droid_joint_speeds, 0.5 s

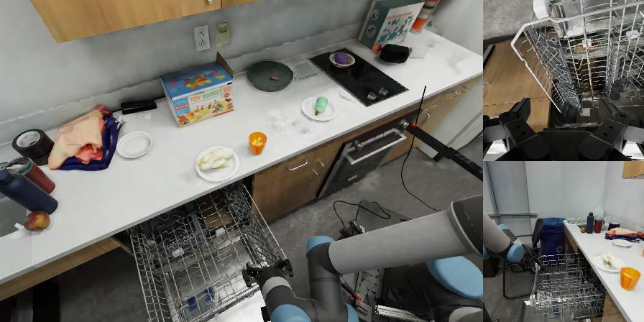R joints -158 -71 127 -159 -130 -112, 470 168 -2, 41 -52 -75, 77 63 -2, 85. Camera 438 382 810, 27 -53 -80, -89 -45 0

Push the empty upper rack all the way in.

[0.34, 0.61, -0.19, -0.53, -0.06, -0.09, 0.00]
